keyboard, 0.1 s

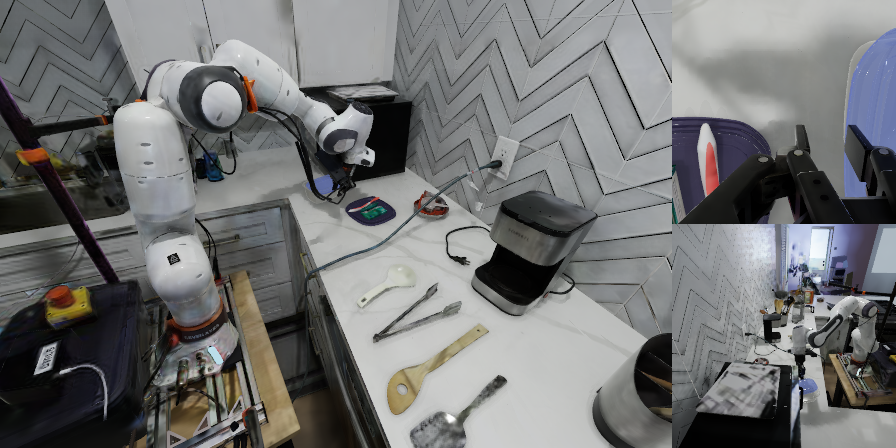R -2 496 937, -23 93 29, -56 -37 74, 32. Camera 573, -1 57 82, 100 2 0

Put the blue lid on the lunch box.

> x1
